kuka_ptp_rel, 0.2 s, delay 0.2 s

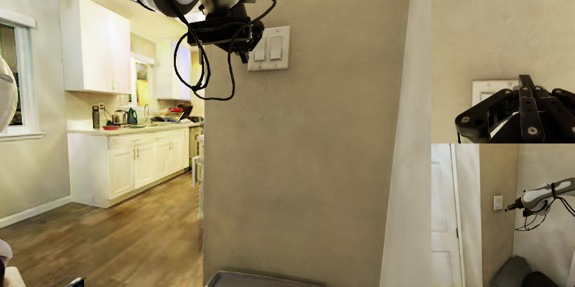R joints 37 -32 -35 -145 12 177 -31, 585 5 472, 83 26 -50, -29 96 1, 0. Camera 51 -382 322, 73 67 -12, 68 -74 0

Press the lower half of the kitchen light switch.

PTP_REL {A1 3.70, A2 -0.22, A3 -3.07, A4 0.69, A5 0.20, A6 1.57, A7 -1.24}
GRIP(0.2)
